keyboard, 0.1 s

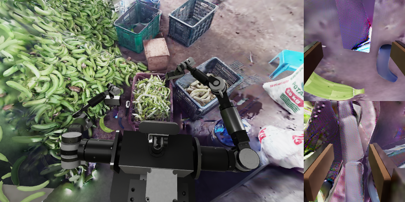R 188 1206 918, -10 93 36, 96 0 28, 32. L -336 1445 732, -1 97 -26, 100 0 -7, 64. Camera 1527, 1 87 50, 100 -1 0

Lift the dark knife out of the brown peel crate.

R> x1 L> x1
